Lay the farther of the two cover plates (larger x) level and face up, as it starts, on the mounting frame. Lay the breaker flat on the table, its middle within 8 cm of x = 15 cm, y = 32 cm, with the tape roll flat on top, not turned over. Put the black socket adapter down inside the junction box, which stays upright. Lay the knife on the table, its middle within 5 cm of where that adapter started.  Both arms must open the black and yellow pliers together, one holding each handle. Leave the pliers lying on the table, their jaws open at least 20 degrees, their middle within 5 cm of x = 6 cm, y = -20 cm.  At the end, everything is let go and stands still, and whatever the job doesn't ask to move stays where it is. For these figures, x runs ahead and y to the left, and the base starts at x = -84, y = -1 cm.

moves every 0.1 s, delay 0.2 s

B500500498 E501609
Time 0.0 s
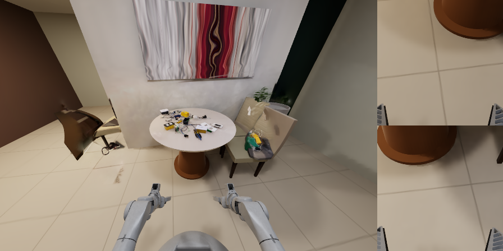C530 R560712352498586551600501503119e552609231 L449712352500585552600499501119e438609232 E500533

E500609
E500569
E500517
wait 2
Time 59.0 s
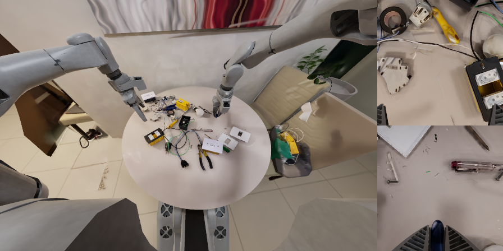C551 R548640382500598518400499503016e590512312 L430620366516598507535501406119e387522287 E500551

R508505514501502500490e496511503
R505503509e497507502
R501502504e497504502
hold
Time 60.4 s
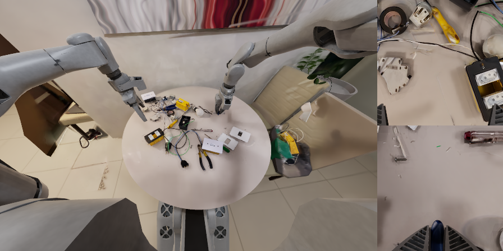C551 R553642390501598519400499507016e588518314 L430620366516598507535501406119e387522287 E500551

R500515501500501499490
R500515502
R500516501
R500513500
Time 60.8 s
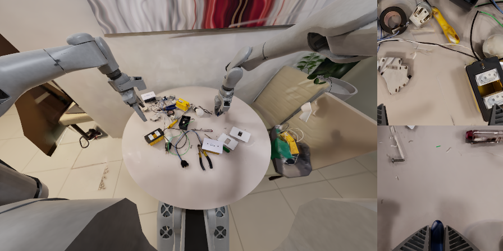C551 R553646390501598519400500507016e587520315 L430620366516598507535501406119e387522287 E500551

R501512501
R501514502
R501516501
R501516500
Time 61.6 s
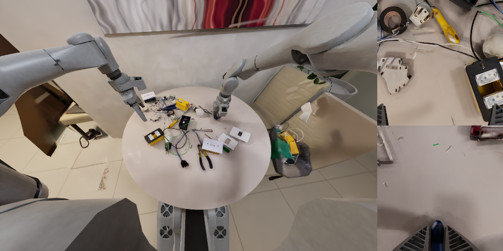C551 R553657390501598519400500507016e585528316 L430620366516598507535501406119e387522287 E500551

R502502501500501500520
R501501500500500500518
hold
hold
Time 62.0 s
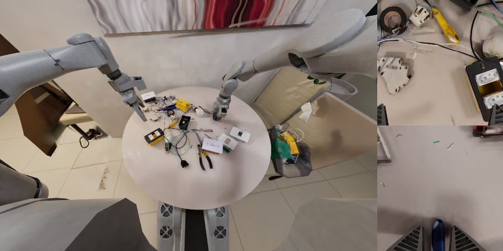C551 R553658390501598519400500508031e585529316 L430620366516598507535501406119e387522287 E500551

hold
hold
R501491498
R501482497
R502463498
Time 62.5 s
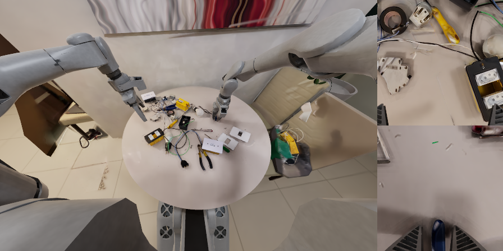C551 R552658390501598519400500507033e585528316 L430620366516598507535501406119e387522287 E500551

R502449498
R505446491503492502500
R507450483505484504500
R508453478505482505500
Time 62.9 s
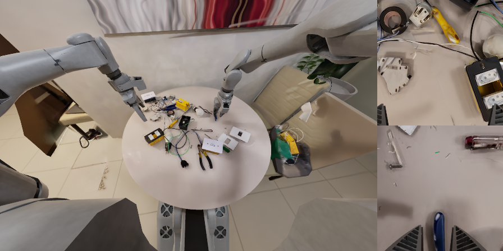C551 R553645387500598518400500504033e589518313 L430620366516598507535501406119e387522287 E500551

R507452478505482505500
R507454476505482505500
R506454475505482505500
R506454474505482505500
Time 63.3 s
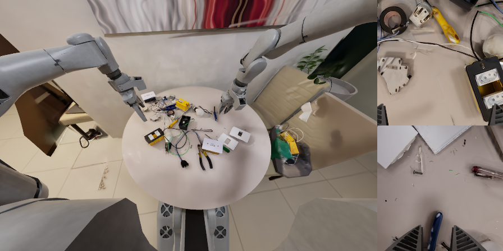C551 R556628377490597523403495478033e603503302 L430620366516598507535501406119e387522287 E500551

R506453475505482506500
R503470486504490504500
R500487497502498502500
R500497501
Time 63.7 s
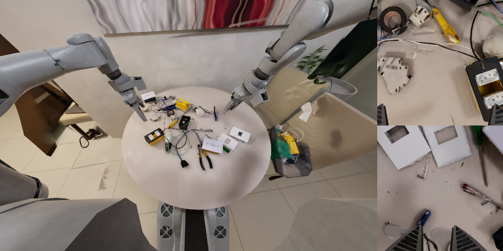C551 R558613367478594524412492454033e615497288 L430620366516598507535501406119e387522287 E500551

R501498502
R501498502
R501498502
hold
hold
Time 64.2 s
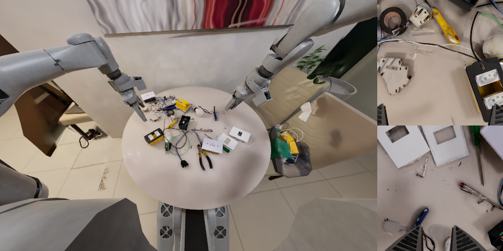C551 R558611367477594525412491452033e616496286 L430620366516598507535501406119e387522287 E500551

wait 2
L501502503500499499500e501500502
L506507509500496497500e505501507
L511514518500493496500e509501514
L513520526500489495500e514501520
L512523531500486496500e518500524
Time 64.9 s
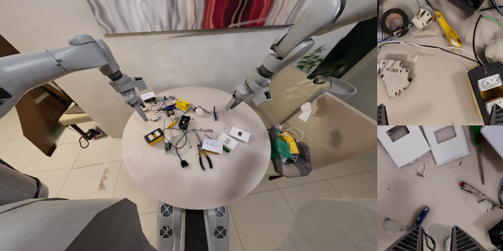C551 R558611367477594525412491453033e616496285 L432623369519598507538500408119e389522288 E500551

L508524534501484498500e521500525
L503524534501483499500e523499525
L496523531500482501500e524498524
L491519528500483503500e524497522
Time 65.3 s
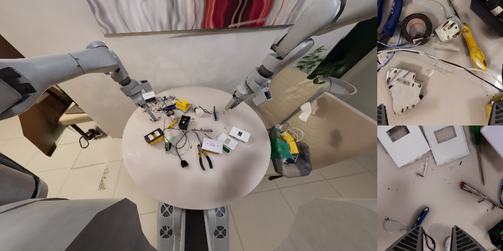C551 R558611367477594525412491453033e616496285 L436632378522597511554497416119e394523296 E500551

L490514522501486504500e521497517
L490509517501489504500e516497512
L492504511501493503500e510498508
L497501505e505499503
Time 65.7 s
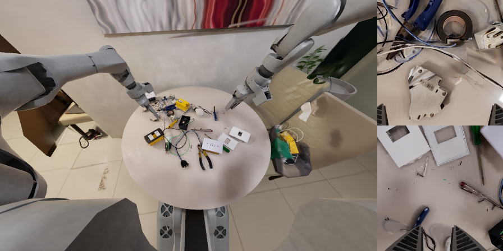C551 R558611367477594525412491453033e616496285 L433642389516597516573499432119e403522305 E500551

hold
hold
hold
hold
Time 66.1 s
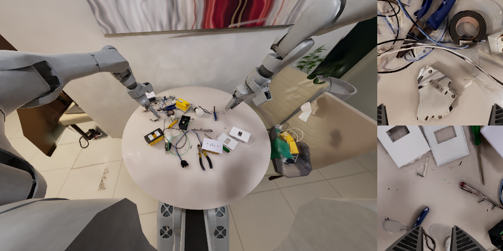C551 R558611367477594525412491453033e616496285 L431642391513598517576501435119e406522306 E500551

hold
L500506501500500500467
L501511502499500500467
L502516502499500500485
L503516502
L503517502
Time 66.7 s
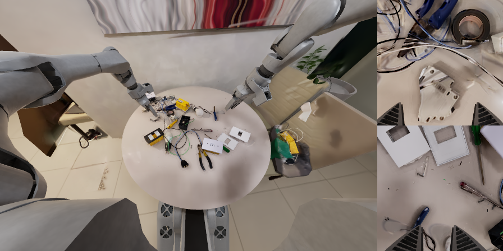C551 R558611367477594525412491453033e616496285 L431645392513598517576501436083e407523307 E500551

L502516503
L502516503
L501511503
L501511503
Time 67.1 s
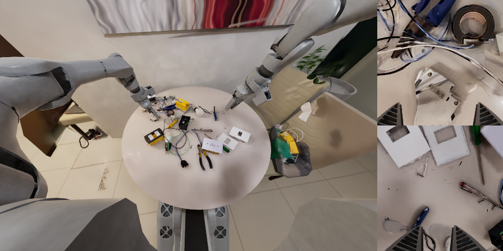C551 R558611367477594525412491453033e616496285 L432650392513598516577500436085e410526309 E500551

L501514502
L502517501
L502516502
L501511501
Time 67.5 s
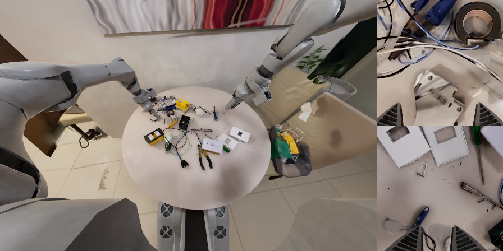C551 R558611367477594525412491453033e616496285 L433655394513598516577500436085e412528311 E500551

L501507500
L501504500500501500460
L500502500500501500460
L500502500500500499460
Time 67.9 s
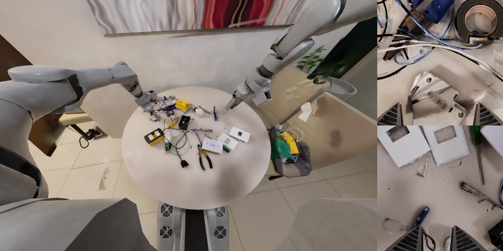C551 R558611367477594525412491453033e616496285 L433658394513598516577500436085e413530311 E500551

L501502499500500500460
L501502499500501500460
L500501499500500500460
L500485499
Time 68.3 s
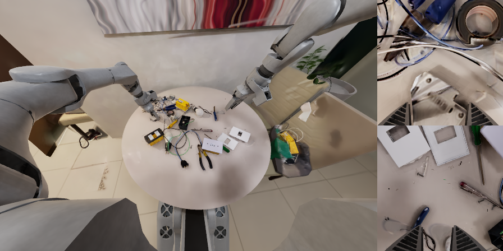C551 R558611367477594525412491453033e616496285 L433658394513598517576501435065e413530311 E500551

L500469499
L499454496500503500490
L499448491500506499490
L495453481501512500490
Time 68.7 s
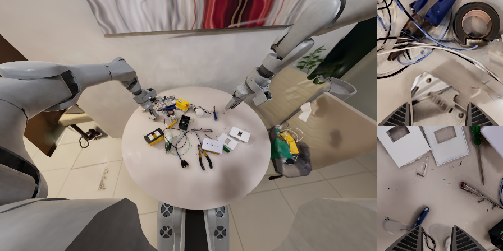C551 R558611367477594525412491453033e616496285 L433652393513598516576500435065e411527310 E500551

L493460473502517500490
L494464469501519499490
L494463469501519499490e474473469
L495463469502519499490
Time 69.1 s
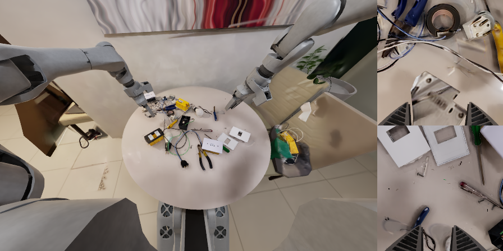C551 R558611367477594525412491453033e616496285 L432636383516598512562500422065e401516302 E500551

L496460471502519499490
L496462470502519499490
L496464468502520499490
L496464468501520499490
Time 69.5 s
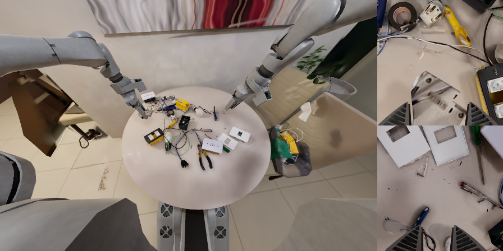C551 R558611367477594525412491453033e616496285 L429625370518598508542499409065e392509291 E500551

L496464468501519499490e486487467
L498477482501511499490e493490479
L501484501503504499490
L500494503
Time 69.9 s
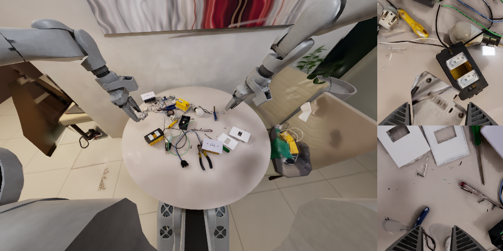C551 R558611367477594525412491453033e616496285 L427614355520598501515498401065e386505278 E500551

L500498501
hold
hold
L500500501e500500500
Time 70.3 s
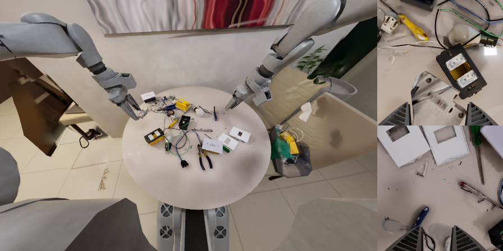C551 R558611367477594525412491453033e616496285 L427611355521598503512500401065e385504276 E500551

L499502502502504501490e500500500
L498506504503508502490e500500500
L497509505504511503490e500500501
L497512505505514503490e501500502
L498514504505518504490e501500502
L500514503506521504490e501501502
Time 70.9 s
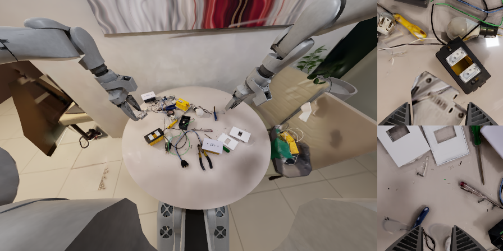C551 R558611367477594525412491453033e616496285 L426614356518598504500504400065e385504276 E500551

L501518498505523503490e501501502
L502519492503525503490e501501502
L503520488502526503490e501501503
L503523480501527502490e501501502
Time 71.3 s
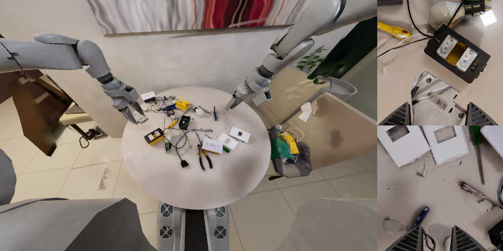C551 R558611367477594525412491453033e616496285 L425621355514599505469509405065e385504277 E500551

L502523473500527501490e500500501
L502520469498527501490e500500500
L501518465497526500490e501500501
L498519458495525500490e501501501
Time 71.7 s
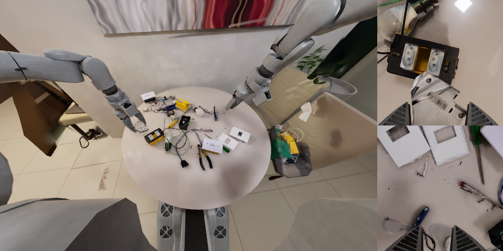C551 R558611367477594525412491453033e616496285 L425630346512599500436508424065e385505278 E500551

L496515458494523499490e500500500
L495512460494520499490e500500501
L493511462494517499490e500500500
L495507469495514499490e500500500
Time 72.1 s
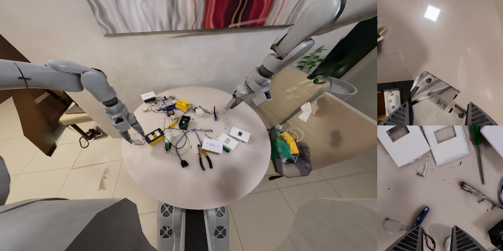C551 R558611367477594525412491453033e616496285 L423638329510599489414503449065e385505278 E500551

L496505476496510499490e500500500
L498502485498506499490e500500500
L500500495e500499500
hold
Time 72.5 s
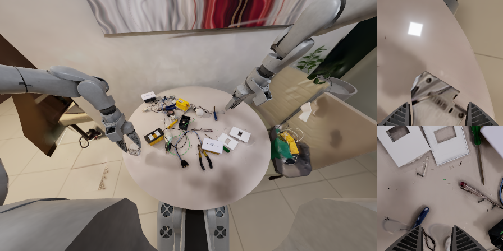C551 R558611367477594525412491453033e616496285 L420641318508598481406500465065e385505278 E500551

hold
hold
hold
hold
hold
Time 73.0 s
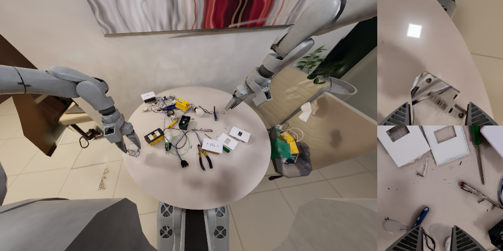C551 R558611367477594525412491453033e616496285 L420641316508598480406501467065e386505278 E500551

hold
L500507500
L500512500
L499516499
L499516500
L499516499
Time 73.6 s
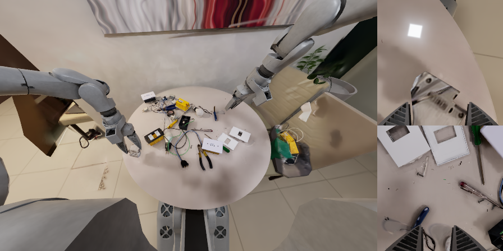C551 R558611367477594525412491453033e616496285 L421644316508598481406501467065e386506279 E500551

L499514499499499500490
L499515500
L499516500
L499516499
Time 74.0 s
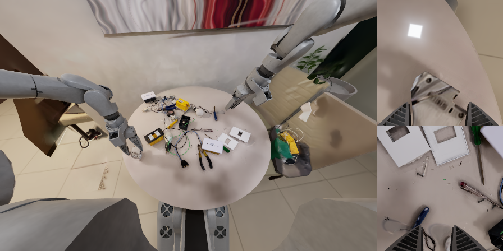C551 R558611367477594525412491453033e616496285 L421649316509598480406501467065e387508282 E500551

L500516500
L499516500
L499513499
L499509499
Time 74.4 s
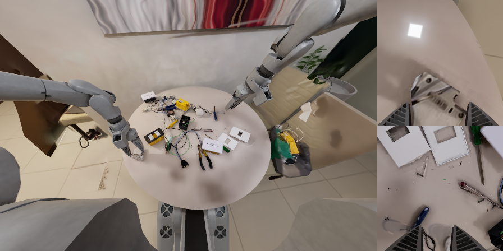C551 R558611367477594525412491453033e616496285 L421655317509598480406501466065e389510286 E500551

L500508501
L499505501500499501515
L499503500500499501515
L500500500500500500514 B500500500
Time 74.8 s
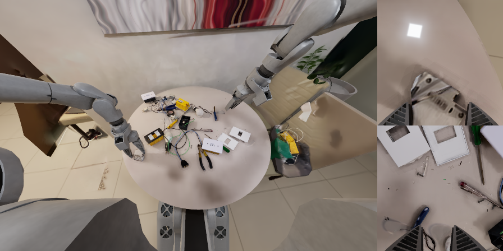C551 R558611367477594525412491453033e616496285 L421658316509598480406501466065e389511288 E500551

L500500500
hold
hold
hold
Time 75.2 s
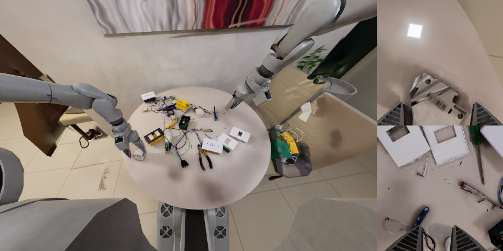C551 R558611367477594525412491453033e616496285 L421658317509598480406501467077e390511288 E500551

hold
L499492502
L499483503
L500466506500499500460
L502453507501499500460
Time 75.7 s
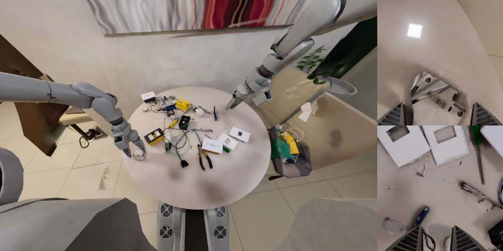C551 R558611367477594525412491453033e616496285 L420656317509598480406501467078e389510287 E500551

L511453523504500501474
L520459537507500502500
L523464544507500503500
L523466543507500503500
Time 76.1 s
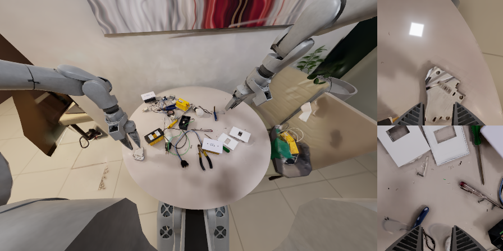C551 R558611367477594525412491453033e616496285 L423641323508598482406502466033e389504283 E500551

L512480526504500503500
L502493508e507491504
hold
hold
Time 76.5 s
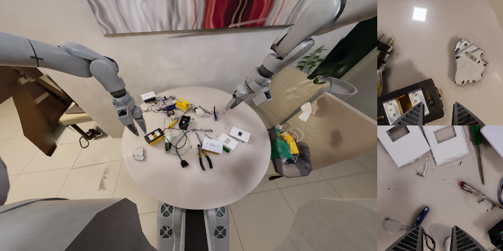C551 R558611367477594525412491453033e616496285 L430630336505599489406501467033e394497287 E500551

hold
hold
L497500507501499501500e503500503
L491502526503499504500e511499513
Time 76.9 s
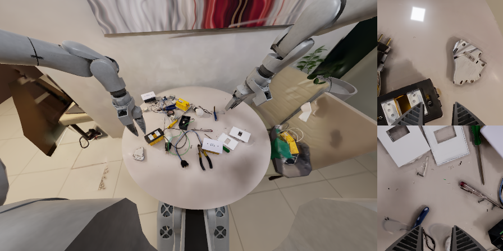C551 R558611367477594525412491453033e616496285 L430630336504599489406501467033e395496288 E500551

L486504551506498508500e523500526
L488507572509499512500e535504538
L501509585511500512500e546511545
L522513590512502510500e554519547
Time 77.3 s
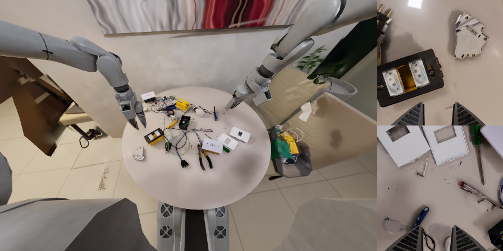C551 R558611367477594525412491453033e616496285 L427630351498600497407497464033e402496294 E500551

L545518587512503507500e560527545
L566523576511503503500e561534539
L577526560510503499500e558537530
L576527541507502497500e551535521
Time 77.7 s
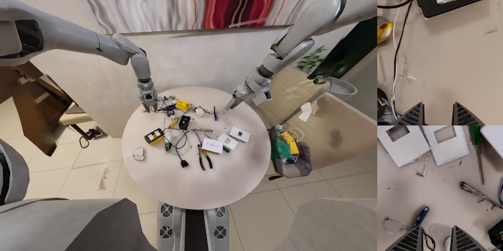C551 R558611367477594525412491453033e616496285 L439632388487598515407493464033e421503311 E500551

L564523524505501497500e541529513
L542517511502501498500e526519507
L518509503e512510503
L503505500
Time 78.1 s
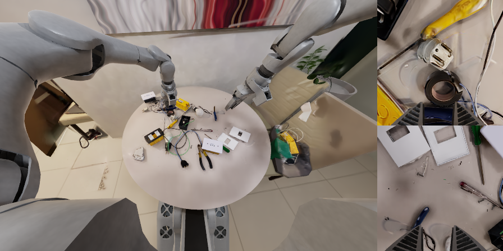C551 R558611367477594525412491453033e616496285 L464639404491596525406500465033e439513318 E500551

L499503499
L500502499
hold
hold
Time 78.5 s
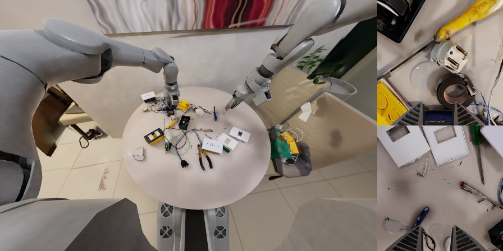C551 R558611367477594525412491453033e616496285 L468641405492596525406501466033e442516319 E500551

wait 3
L499506501
L498512502
L498515502
L497516502
L497516502
L498513501
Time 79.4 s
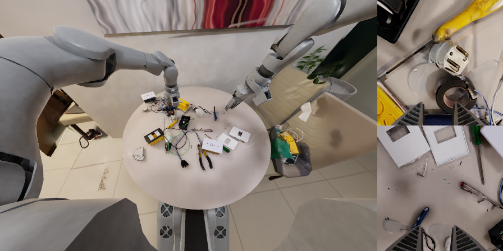C551 R558611367477594525412491453033e616496285 L468645406492596526406501466033e444519320 E500551

L499513501
L499514502
L498516502
L499512502
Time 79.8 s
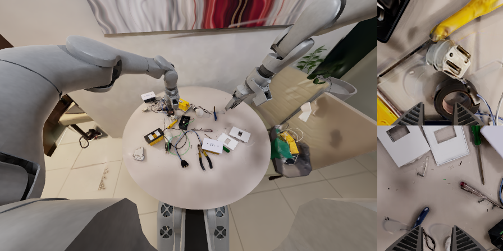C551 R558611367477594525412491453033e616496285 L467650407492596526406501466033e446523320 E500551

L499512502
L499514503
L499514502
L500510500
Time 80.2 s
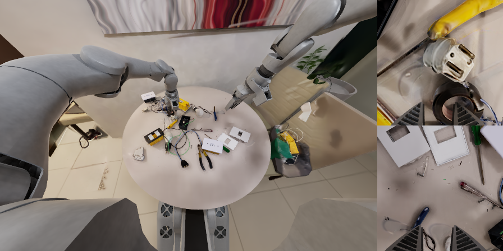C551 R558611367477594525412491453033e616496285 L466654408492596526406501466033e449527320 E500551

L500506500
L500503500501500501467
L500501500501500501467e497498500
L499499500500500500483
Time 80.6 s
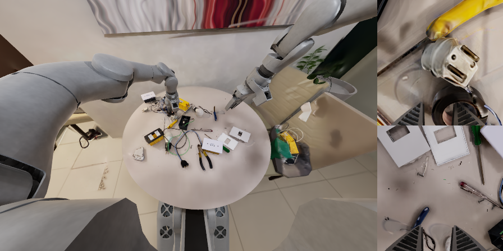C551 R558611367477594525412491453033e616496285 L466658409492596526406501466025e453531320 E500551

L498499500500500500484
L499499500500500500484
L504488503
L507476505
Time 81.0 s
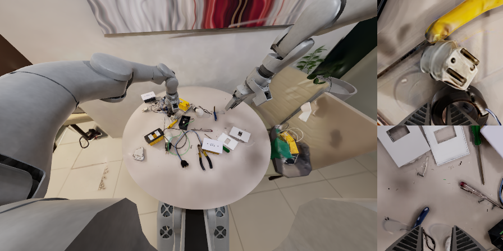C551 R558611367477594525412491453033e616496285 L466659409491596526406501466017e452530320 E500551

L505459500500498500490
L500449494500497500490
L488451483501490500490
L480459473501483499490
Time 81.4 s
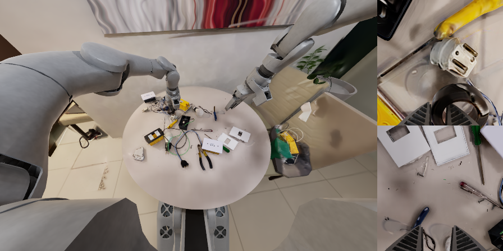C551 R558611367477594525412491453033e616496285 L468648408490596525406500465017e448524320 E500551

L477464466501480499490
L476465465501480500490
L476466463501480500490
L476466463501480500490e480462481
